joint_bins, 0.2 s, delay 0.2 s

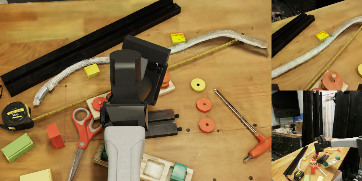R joints 6 128 115 -18 19 14, 620 17 51, 83 -24 -50, -30 -95 -4, 32. Camera 150 -1 777, 52 5 -85, 9 -100 0

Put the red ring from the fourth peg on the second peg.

131 119 119 137 133 128 75
